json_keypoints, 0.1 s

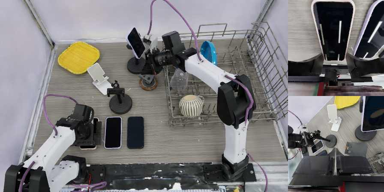R 407 36 174, 22 84 -50, 82 -44 -37, 0. L 134 287 18, 22 4 -97, 2 -100 -4, 75. Camera -161 16 945, 50 2 -87, -1 -100 -3
{"right": {"points": [380.6, -64.3, 234.5, 398.7, 40.3, 177.7, 415.0, 31.5, 170.2]}, "left": {"points": [107.3, 281.8, 135.1, 135.2, 239.0, 16.4, 133.4, 334.3, 20.0]}}

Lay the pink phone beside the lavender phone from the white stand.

{"right": {"points": [384.6, -78.2, 268.7, 411.5, 29.6, 222.2, 428.7, 21.0, 216.7]}, "left": {"points": [114.6, 280.9, 134.7, 140.8, 253.8, 17.5, 140.7, 308.9, 17.7]}}
